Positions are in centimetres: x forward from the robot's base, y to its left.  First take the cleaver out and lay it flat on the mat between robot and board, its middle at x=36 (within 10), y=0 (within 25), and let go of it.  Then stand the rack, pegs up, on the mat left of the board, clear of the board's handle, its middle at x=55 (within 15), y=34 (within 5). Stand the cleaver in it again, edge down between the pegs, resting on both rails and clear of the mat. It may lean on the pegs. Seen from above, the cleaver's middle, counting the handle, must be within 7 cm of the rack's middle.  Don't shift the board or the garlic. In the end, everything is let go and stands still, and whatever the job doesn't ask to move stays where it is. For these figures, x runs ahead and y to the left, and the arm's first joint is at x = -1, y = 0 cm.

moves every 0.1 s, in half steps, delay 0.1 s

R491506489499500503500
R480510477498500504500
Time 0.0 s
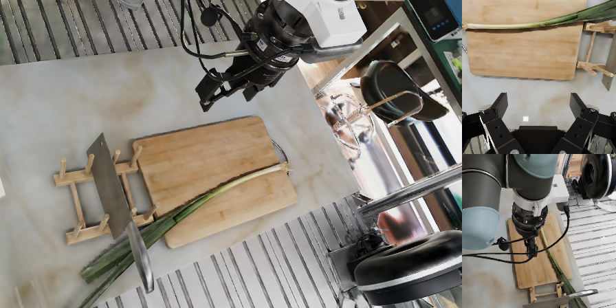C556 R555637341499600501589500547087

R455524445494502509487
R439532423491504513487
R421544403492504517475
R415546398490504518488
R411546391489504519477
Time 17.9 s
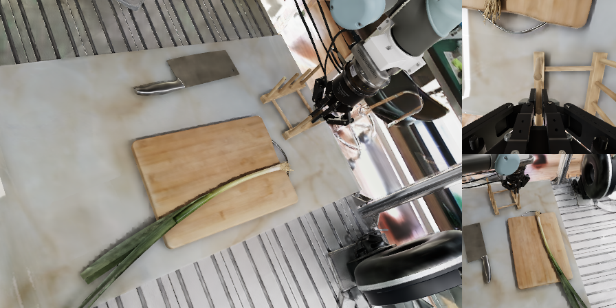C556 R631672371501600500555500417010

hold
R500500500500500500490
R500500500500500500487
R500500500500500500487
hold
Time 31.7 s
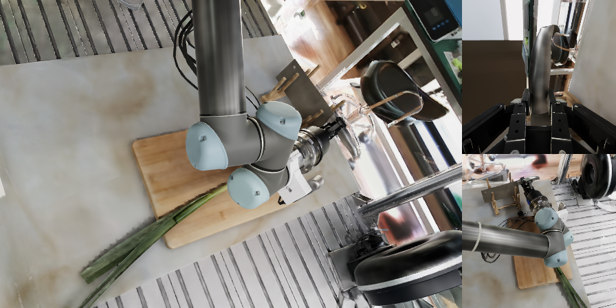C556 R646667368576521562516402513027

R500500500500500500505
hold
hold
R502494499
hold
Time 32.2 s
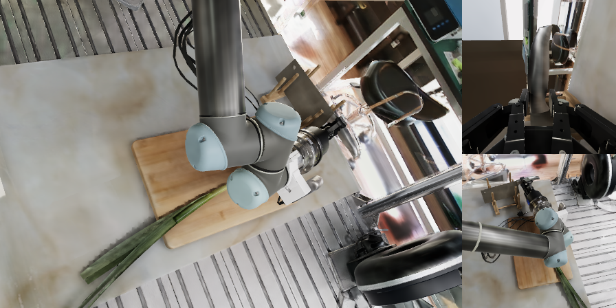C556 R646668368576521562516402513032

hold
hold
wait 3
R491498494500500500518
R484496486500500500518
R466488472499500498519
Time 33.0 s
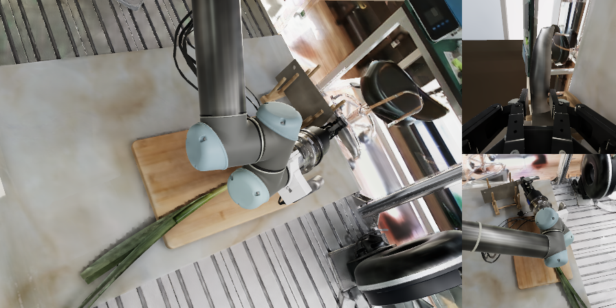C556 R646667367576521562516402513040

R454482461500500500505
R442466454
R441454452
R455454463
R467464471
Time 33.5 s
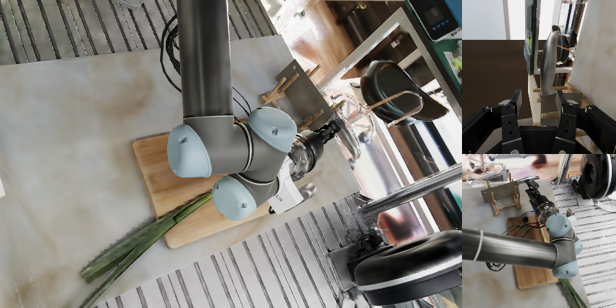C556 R635659359576521562516402514052

R485484488
R491496494
R497504499
hold
hold
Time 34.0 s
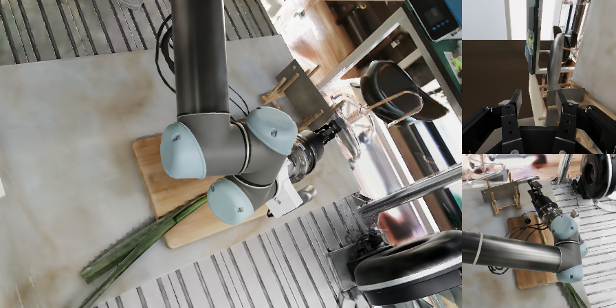C556 R632655356576521562516402514052

hold
hold
hold
hold
hold
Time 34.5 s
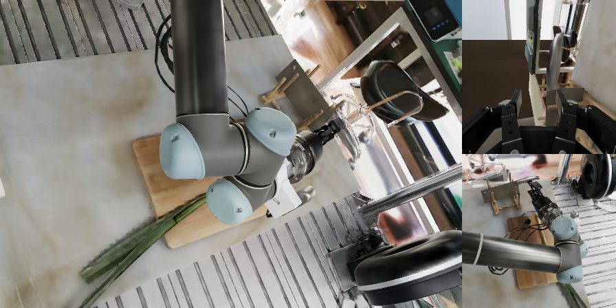C556 R632656356576521562516402514052

hold
hold
hold
hold
hold
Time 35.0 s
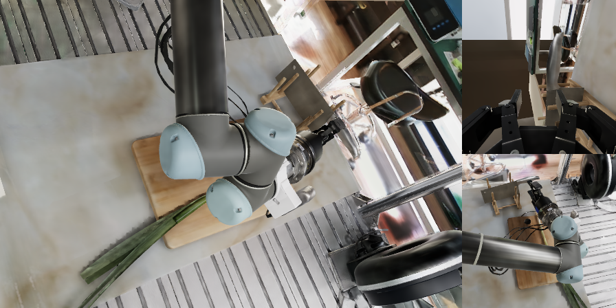C556 R632656356576521562516402514052

done
